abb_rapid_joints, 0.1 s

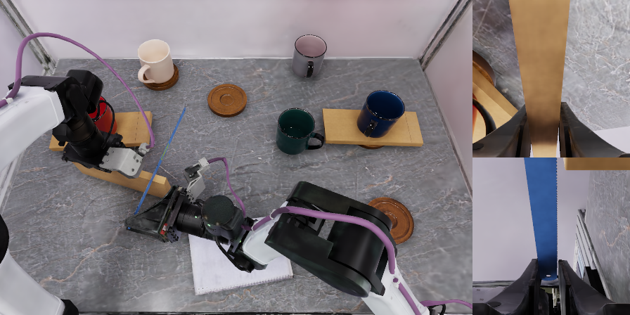R joints 60 130 54 74 -13 88, 205 201 100, 29 96 -3, 1 -3 -100, 12. L joints -3 105 79 -64 0 104, 348 320 85, 2 2 -100, -95 31 -1, 16. Camera 1 -5 718, 49 0 -87, 0 -100 -1
T_ROB_R: MoveAbsJ [59.9,129.6,54.4,73.9,-12.7,88.0], vmax, fine, tool0;
T_ROB_R: g_MoveTo 12.1;
T_ROB_L: MoveAbsJ [-3.2,104.6,78.6,-63.9,-0.3,103.9], vmax, fine, tool0;
T_ROB_L: g_MoveTo 16.0;

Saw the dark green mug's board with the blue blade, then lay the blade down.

T_ROB_R: MoveAbsJ [54.3,130.0,57.0,72.1,-17.9,89.2], vmax, fine, tool0;
T_ROB_R: g_MoveTo 0.0;
T_ROB_L: MoveAbsJ [-3.1,105.2,77.5,-63.2,-1.2,103.1], vmax, fine, tool0;
T_ROB_L: g_MoveTo 0.0;
